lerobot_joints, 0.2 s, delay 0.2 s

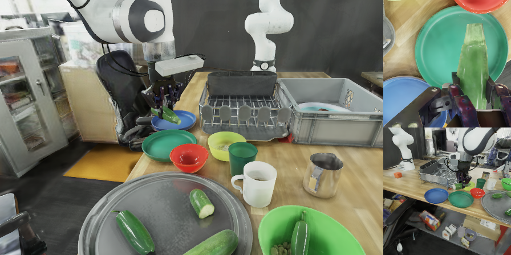R joints 10 35 9 -103 -7 138 -69, 621 201 128, 0 -1 -100, -100 -2 0, 33. Camera 291 -353 408, 54 70 -46, 77 -63 -5
{"j1.pos": 9.5, "j2.pos": 34.9, "j3.pos": 9.2, "j4.pos": -103.4, "j5.pos": -7.1, "j6.pos": 137.7, "j7.pos": -69.3, "grip.pos": 37}

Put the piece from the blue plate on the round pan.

{"j1.pos": -0.1, "j2.pos": 18.7, "j3.pos": 9.6, "j4.pos": -131.0, "j5.pos": -4.0, "j6.pos": 149.8, "j7.pos": -77.4, "grip.pos": 11}
